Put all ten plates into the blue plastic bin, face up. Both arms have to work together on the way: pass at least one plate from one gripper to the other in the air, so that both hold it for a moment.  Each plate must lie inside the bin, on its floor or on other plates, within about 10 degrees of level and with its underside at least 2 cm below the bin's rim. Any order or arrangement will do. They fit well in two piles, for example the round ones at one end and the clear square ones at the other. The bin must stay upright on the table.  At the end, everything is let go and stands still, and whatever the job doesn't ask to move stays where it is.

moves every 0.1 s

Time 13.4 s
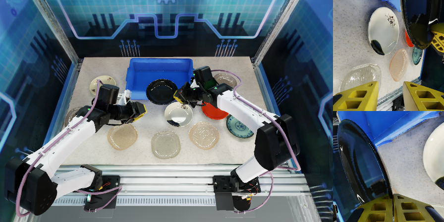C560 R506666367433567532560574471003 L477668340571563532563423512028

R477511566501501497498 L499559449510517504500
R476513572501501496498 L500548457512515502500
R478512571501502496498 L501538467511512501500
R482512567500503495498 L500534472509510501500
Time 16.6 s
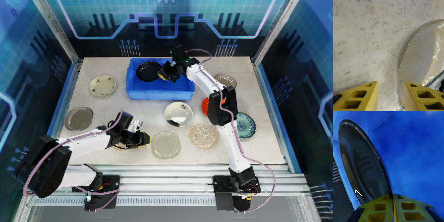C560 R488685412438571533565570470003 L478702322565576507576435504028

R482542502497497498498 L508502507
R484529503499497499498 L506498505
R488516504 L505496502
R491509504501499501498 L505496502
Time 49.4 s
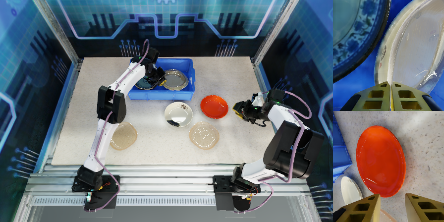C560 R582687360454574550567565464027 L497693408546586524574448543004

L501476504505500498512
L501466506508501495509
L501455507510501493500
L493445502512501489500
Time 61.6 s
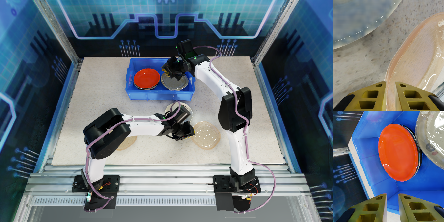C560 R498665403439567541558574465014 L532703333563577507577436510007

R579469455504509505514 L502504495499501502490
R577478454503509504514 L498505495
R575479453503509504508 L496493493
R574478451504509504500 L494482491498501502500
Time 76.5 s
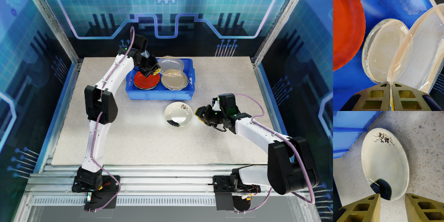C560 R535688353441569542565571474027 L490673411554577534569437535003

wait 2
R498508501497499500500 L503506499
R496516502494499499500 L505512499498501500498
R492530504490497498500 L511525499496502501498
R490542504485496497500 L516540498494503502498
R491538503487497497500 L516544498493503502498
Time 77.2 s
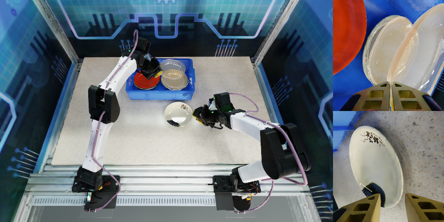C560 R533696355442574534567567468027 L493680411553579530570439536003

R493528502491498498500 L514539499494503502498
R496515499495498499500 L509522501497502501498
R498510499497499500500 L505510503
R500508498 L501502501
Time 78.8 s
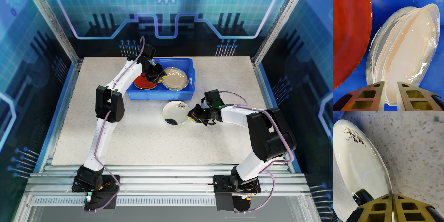C560 R527701358441577526570564469003 L496688411554580526571440536014

R503490480494501498500 L485414499516500484500
R502466473495500500498 L468407488517496483500
R501444468498499502498 L451409480516491484500
R501426478502500505498 L436432462511486488500
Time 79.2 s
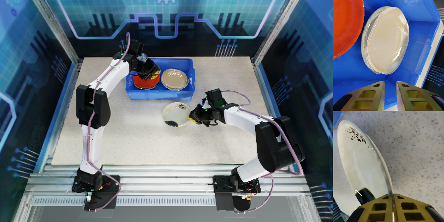C560 R527692352441577525570564468003 L486670404562570535562429533014

R501416491505502507498 L433451454508483491500
R492426514504504507498 L433468447505482493514
R485440528501506506498 L434474446504482494514
R473466543497506504498 L436475450505482495508
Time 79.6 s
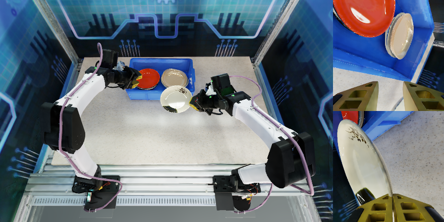C560 R524667360437570534564571472003 L465663387558567546552426542028

R464489551495507501498 L440476453505483496500
R459507556493507498498 L451478462506485497500
R459512558494509497498 L459483467505488498500
R460507563497509497498 L471499478500491498500
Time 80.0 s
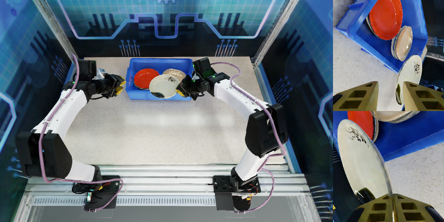C560 R509669378440573532564568464003 L449657376551564558545423546028

R461505564498510497498 L478512486496493498500
R463504561499509497498 L488514491495496498500
R466505556498508497498 L494510491496497498500
R472504545499506498498 L497507492497498498500
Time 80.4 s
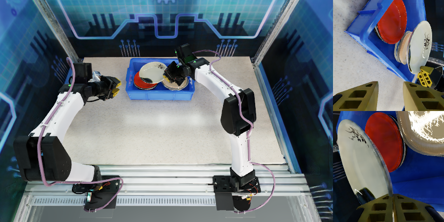C560 R494669400442573537562569462003 L446659375549565558543424548028

R477503538499505498498 L497507492497498498500
R486503526500504499498 L497507492497498499500
R490501519500504499498 L497507492497498499500
R497504507499503498498 L497504493
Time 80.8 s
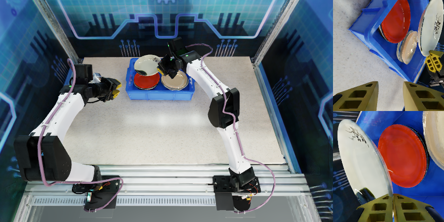C560 R488669409443571540560570461003 L446661374549566557542425551028

R499503503 L497499496
R501505500 L498496497
R501503501 L499495497
R500502502 L500496497
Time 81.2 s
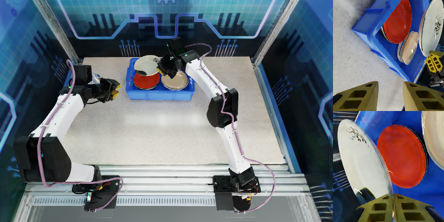C560 R488669409444573539561569460003 L445661373549566557541425551028

R500502503 L500498498
R500503502
R500503501
hold
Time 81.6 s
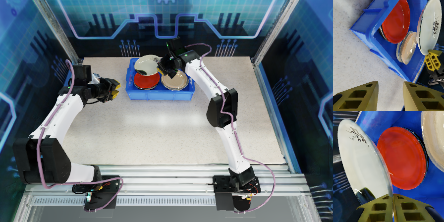C560 R488669409444573540561569460003 L445660373549565558541424551028

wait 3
R497507501
R494513502499499500498
R488527503498498499498
R483539505497498499498
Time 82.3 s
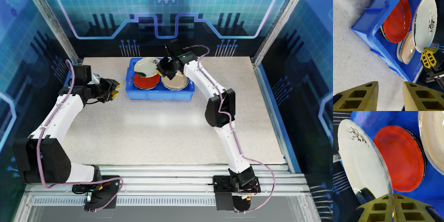C560 R487673410445574539561567459003 L445661373549566558541425551028

R483539505497498499498
R485533505498498499498
R489518505
R494507505
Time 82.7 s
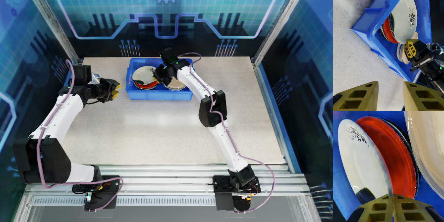C560 R482689410447578533564563456003 L445661373549566558541425551028

R497498504
R498496504
R499496504
R499497503
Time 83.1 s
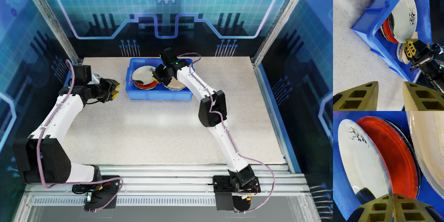C560 R482688410446577534564563457003 L445661373549566558541425551028

R499497503
R499497503
R500498502
R500498501
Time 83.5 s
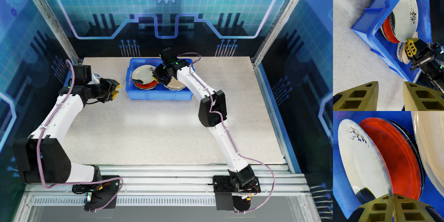C560 R481688411446576535564564458003 L445661373549566558541425551028

R500487502502499502514
R499473503504499503512
R501460501506499505509
R505449499508499507500
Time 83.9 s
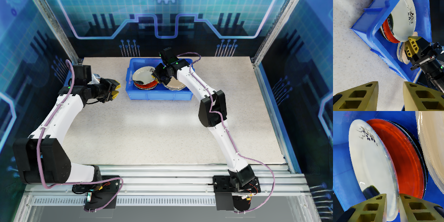C560 R481688411445576536563565458014 L445661373549566558541425551028

R512430496511499510500
R516405495515499514500
R529400479516500515500
R543411462514502514500
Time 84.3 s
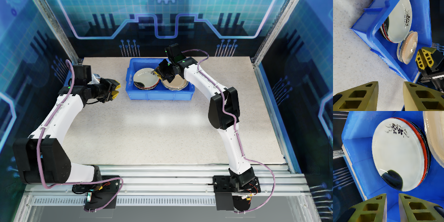C560 R487672405441569541559572463014 L445661373549566558541425551028

R553441440508502510500
R552461433506502508500
R548476434505502506514
R545482436504502505514
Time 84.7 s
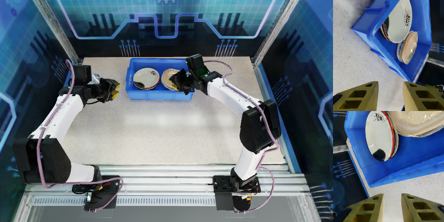C560 R505665382440567544555575462023 L445661373549566558541425551028

R538481449504501505508
R532480458504501505500
R521493474501501504500
R514509482497500502500
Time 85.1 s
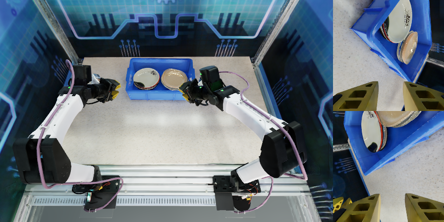C560 R515663370440564547552576462027 L445661373549566558541425551028

R506511490496499501500
R504506494497499501500
R502498497
R502498497
R502498497
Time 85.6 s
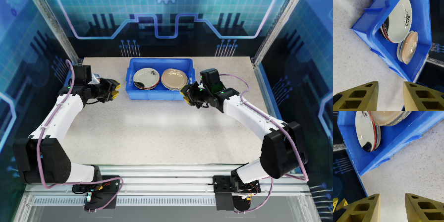C560 R516666368440566546553575461027 L445661373549566558541425551028

R502498497
R501498497
R501498497
R501499497
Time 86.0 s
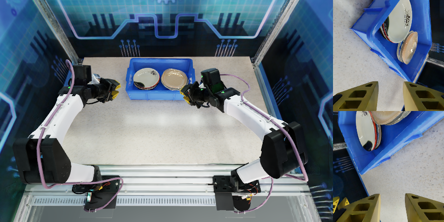C560 R516665368439565545552576460027 L445661373549566558541425551028

R501499497
R501499497
R501498498
R501498498
R501499498
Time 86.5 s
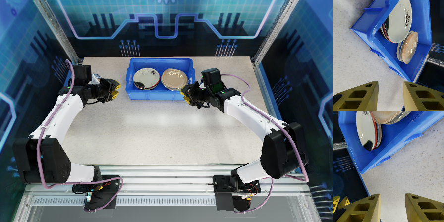C560 R516665368439565545551576461027 L445661373549566558541425551028

hold
hold
hold
hold
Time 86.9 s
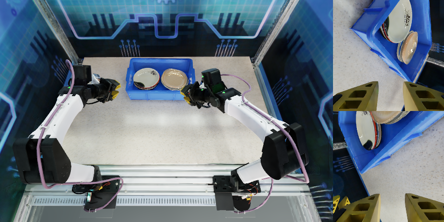C560 R517665368439565545552576460027 L445661373549566558541425551028

hold
hold
hold
hold
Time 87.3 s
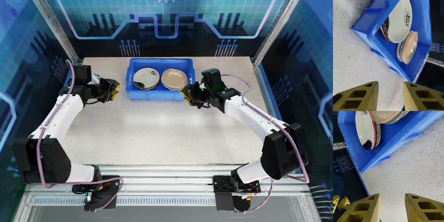C560 R517665367439565545552576460027 L445661373549566558541425551028

hold
hold
hold
hold
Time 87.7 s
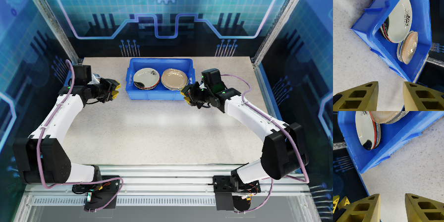C560 R517665367439565545552576460027 L445661373549566558541425551028

hold
hold
hold
hold
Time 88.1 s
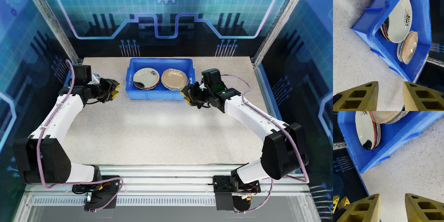C560 R517665367439565545552576460027 L445661373549566558541425551028

done
